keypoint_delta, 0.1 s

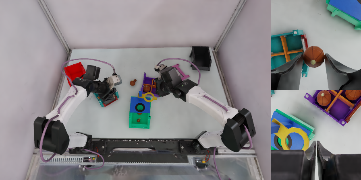R 100 802 450, -41 74 53, 89 19 42, 1. L -160 817 441, 57 77 28, 42 2 -91, 38. Camera 968, -2 87 50, 100 3 0

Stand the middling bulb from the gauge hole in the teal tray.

R497494500495496502503498506 L478522558500491470548494405
